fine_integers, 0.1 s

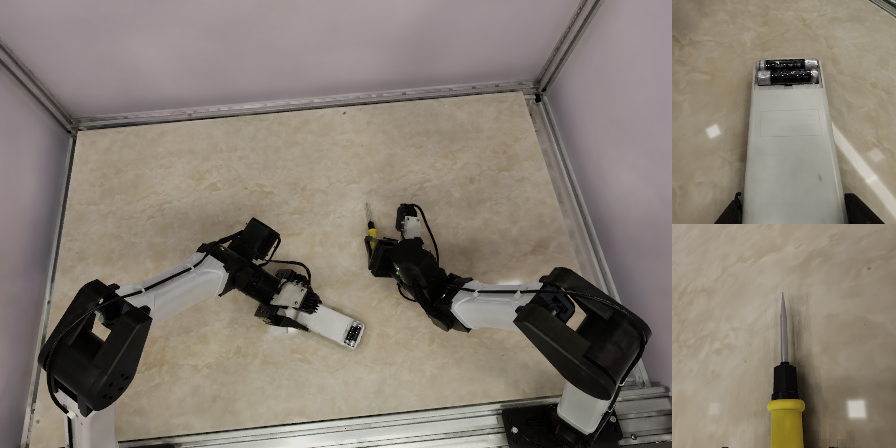R 376 -115 23, 76 36 -54, 4 -86 -51, 39. L 242 40 18, -40 -69 -60, -87 49 1, 53. Camera 53 -12 896, 39 -2 -92, -9 -100 -2
37595,-11469,2334,-23823,2484,-11117,3851,24195,3986,1771,11464,-19605,5649,5314

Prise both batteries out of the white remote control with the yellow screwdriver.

37424,-11203,6638,-23898,2575,-10955,3990,24193,3982,1785,11459,-19600,5653,3954
